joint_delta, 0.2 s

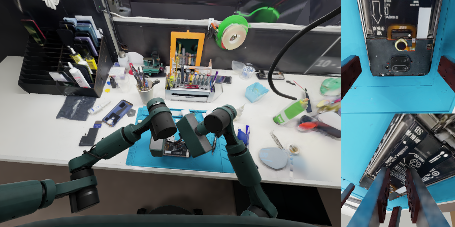R joints 130 -121 66 82 11 -105 -81, 452 -34 29, -1 48 -88, -86 -45 -23, 13. L joints -122 -116 153 -85 -7 117 27, 452 42 35, 0 1 -100, -100 10 0, 71. Base. Head 0 57. Camera 213 1 638, 55 0 -83, 1 -100 0

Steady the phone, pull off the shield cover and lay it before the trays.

R497501500498500508497499 L522484484505541500529499 B500500500
